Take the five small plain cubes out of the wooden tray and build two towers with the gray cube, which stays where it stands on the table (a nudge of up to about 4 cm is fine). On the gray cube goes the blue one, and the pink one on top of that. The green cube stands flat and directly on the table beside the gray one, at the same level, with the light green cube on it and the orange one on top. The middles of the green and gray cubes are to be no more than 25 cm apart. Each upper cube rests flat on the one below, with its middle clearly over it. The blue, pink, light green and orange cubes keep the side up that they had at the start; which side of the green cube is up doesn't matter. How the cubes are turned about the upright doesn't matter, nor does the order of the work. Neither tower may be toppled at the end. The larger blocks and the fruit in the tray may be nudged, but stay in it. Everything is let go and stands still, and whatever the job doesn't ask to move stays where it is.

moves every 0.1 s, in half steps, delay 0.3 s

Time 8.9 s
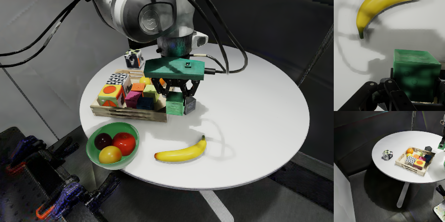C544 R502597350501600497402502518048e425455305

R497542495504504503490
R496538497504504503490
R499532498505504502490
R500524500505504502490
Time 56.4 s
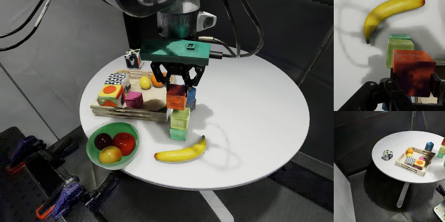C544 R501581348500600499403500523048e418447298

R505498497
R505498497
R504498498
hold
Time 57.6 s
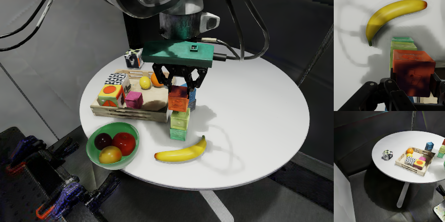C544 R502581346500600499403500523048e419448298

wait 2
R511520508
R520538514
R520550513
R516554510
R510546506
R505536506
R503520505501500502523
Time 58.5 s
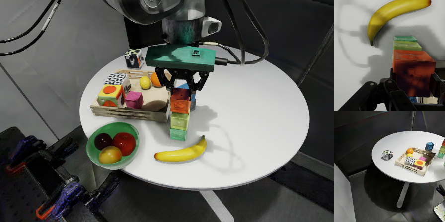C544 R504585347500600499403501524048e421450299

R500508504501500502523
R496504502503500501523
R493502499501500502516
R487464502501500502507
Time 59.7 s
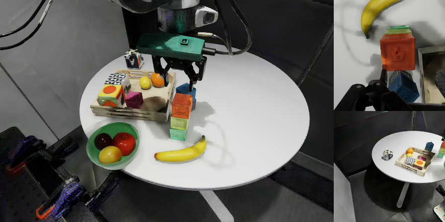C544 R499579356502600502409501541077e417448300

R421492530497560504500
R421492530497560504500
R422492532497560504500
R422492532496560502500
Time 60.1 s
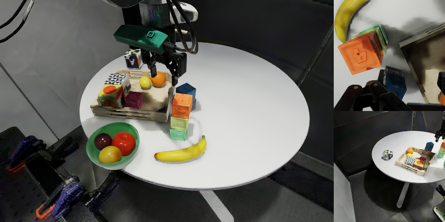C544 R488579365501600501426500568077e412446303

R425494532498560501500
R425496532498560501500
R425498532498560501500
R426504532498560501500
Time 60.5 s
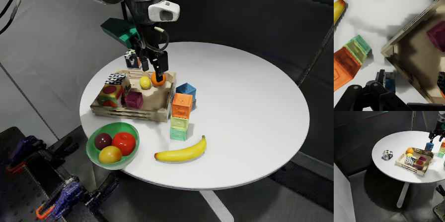C544 R479580372500600501445500584077e409446305

R429510533499560503500
R434522530498560501500
R439532530498560501500
R460530518498544501500
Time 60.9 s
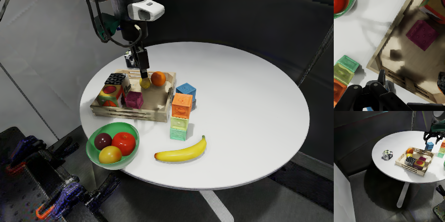C544 R468580380500600500475500597077e405446308

R470542510498540501500
R480546505497540499500
R482548504497540499500
R486538503497530499500
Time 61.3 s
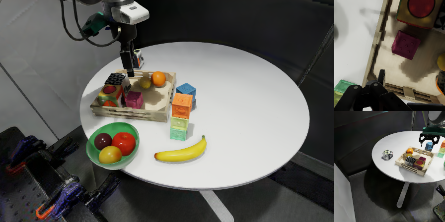C544 R461583385499600501494499600077e403447310

R487534502498524501500
R493530499498522501500
R496528497498522501500
R496528497497522499500
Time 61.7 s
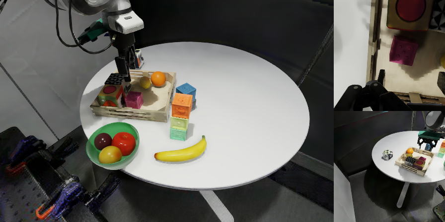C544 R459589386500600500509500600077e403449314

R496528500497520499500
R494526501498518501500
R494526501498518501500
R496522500498516501500
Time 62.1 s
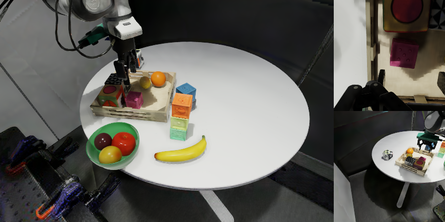C544 R459593386500600500518500598077e404451316

R498516501497512499500
R498510501497508499500
R498508501498506501500
R497506499
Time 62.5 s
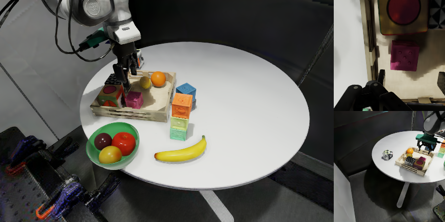C544 R459595386500600500523500597077e404452317

R496506497
R496506497
R497504499
hold
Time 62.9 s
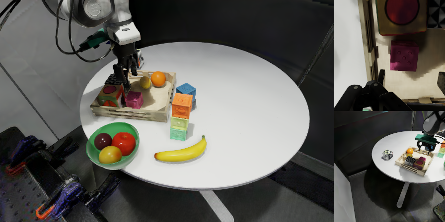C544 R459595386500600500524500597077e404452318

hold
hold
hold
hold
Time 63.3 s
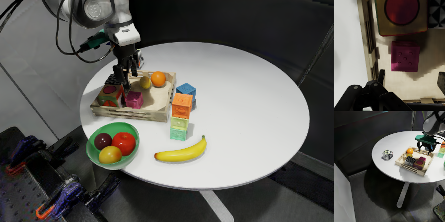C544 R459596386500600500526500597077e404453318

R498528505
R501558511
R502556513
R505574511
R507584510
R509590509
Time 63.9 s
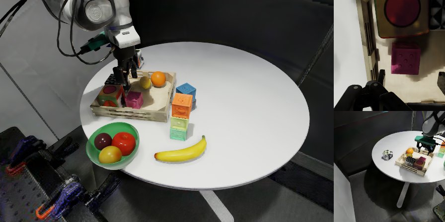C544 R458600386499600499526502597077e405455321

R511590508
R512570507
R512550507
R512526505506498499460
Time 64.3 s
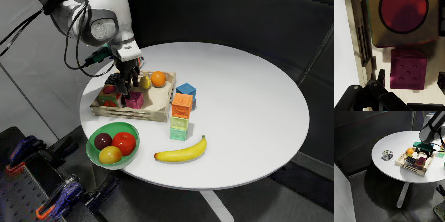C544 R457612386499600498527502596077e407461326

R509510505506496499460
R507500501506496499460
R506496499504496500460
R505494496504496500460
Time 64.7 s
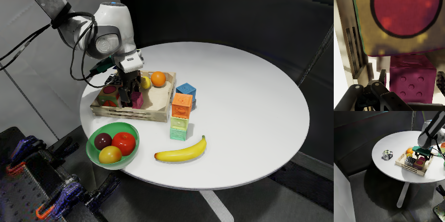C544 R458619386500600498528502596065e409466330

R504492494504496500460
R501458488504496500460
R499422485504498500460
R506378486504510500490
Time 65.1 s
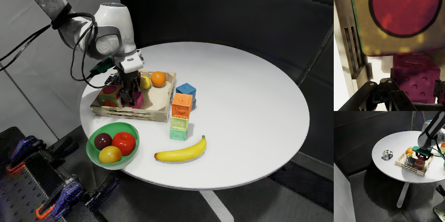C544 R458619387500600498528502596048e409466329

R513342485503522501490
R530328479501532502490
R540328474499536503490
R557368466499534503490
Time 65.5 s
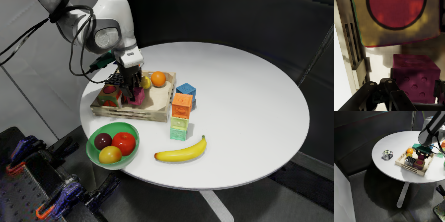C544 R462606388501600500534500594048e407460324

R571408463498530501490
R581440465496528500490
R562468472496520500490
R566482476496518502490
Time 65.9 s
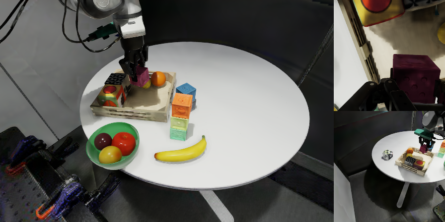C544 R469587387500600502549498587048e404452318

R577490480496520502490
R592494479496522502490
R579498484496518502490
R581498487496520502490
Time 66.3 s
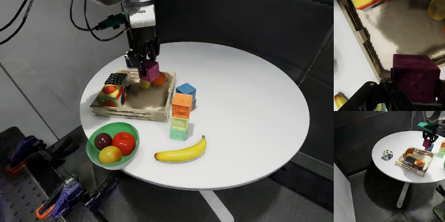C544 R479583384500600501558499582048e407452316

R584498490499522503490
R589496490499524503490
R577498489499520503490
R571502490499518503490
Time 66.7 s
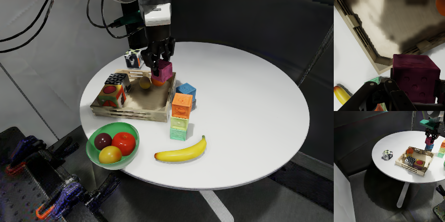C544 R492582382501600500567499574048e411456318

R561508492499516503490
R553508494499514503490
R547508492499512503490
R541506493499510503490
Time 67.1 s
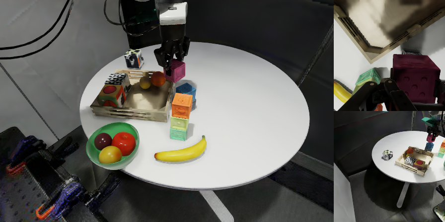C544 R501582381501600500573499569048e415459319

R536504491499510503490
R532502493499508503490
R530502492499508503490
R530502492499508503490
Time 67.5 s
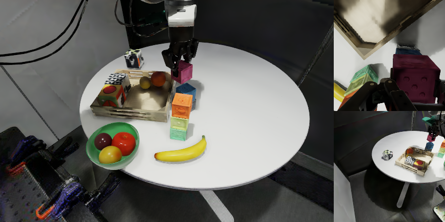C544 R507583380501600500576499565048e418463321

R529502490499508503490
R522500491499506503490
R516500492
R512498492
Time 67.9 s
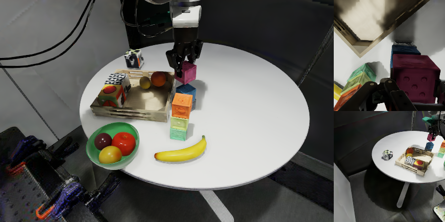C544 R509584380501600500578499563048e419464322

R509498491
R509496491
R509496491
R506498495
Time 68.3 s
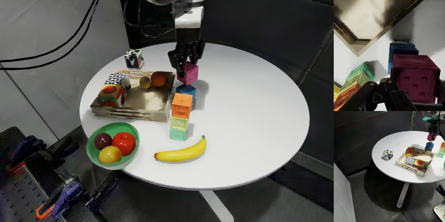C544 R510584380501600499578500562048e420465322

hold
hold
hold
hold
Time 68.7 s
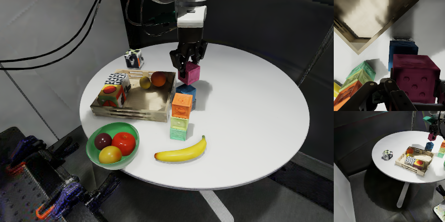C544 R512584379500600499579501561048e421466322

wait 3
R496520506
R495540509
R495550509
R502552508
R508544507
R511532508505498496490
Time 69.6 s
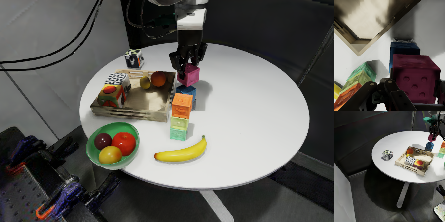C544 R510587379498600499579502561048e421467323

R510518506505498496523
R509508505505498496523
R506502504505498496523
R503498501505498496516
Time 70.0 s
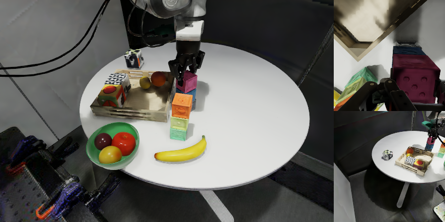C544 R510593379498600498580503560048e422470324

R498466496505498496507
R494432492505498496500
R502394490505498496518
R506368484503498496518
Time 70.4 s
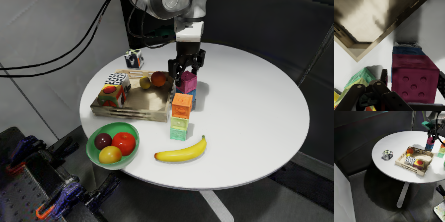C544 R510593379498600498580503560071e422469324

R518360464499496498515
R531366449497496499506
R548382434
R561396425
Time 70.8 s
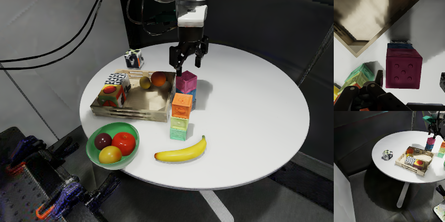C544 R513575380499600501580500560089e421464320

R548434439
R528464457
R508488476495496498500
R497496486495496498500
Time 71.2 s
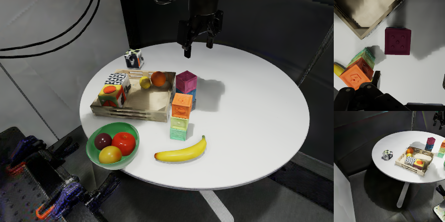C544 R521561372499600502580499560089e421460316

R497498488495496498500
R498498487495496498500
R497498490
R496498493
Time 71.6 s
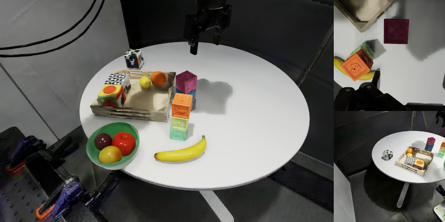C544 R522560371499600502580500560089e421459315

R496496495
R496496495
R496496495
R495498498
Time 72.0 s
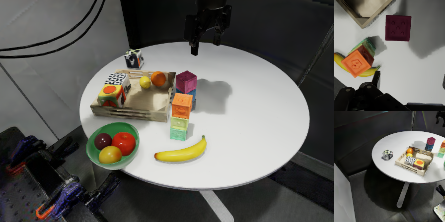C544 R522560370500600500579500562089e421459314

R495498498
hold
hold
hold
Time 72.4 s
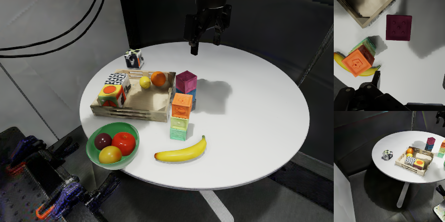C544 R522560370500600500579500562089e421459314

hold
hold
hold
hold
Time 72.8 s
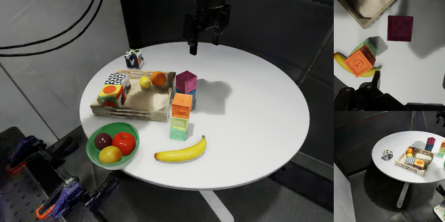C544 R521559370499600500579501562089e421458314

hold
hold
hold
hold
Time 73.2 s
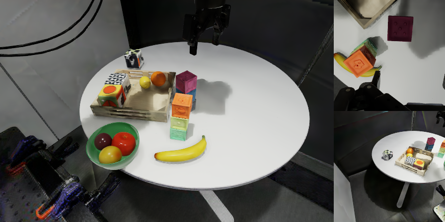C544 R521559370499600500579501562089e421458314

hold
hold
hold
hold
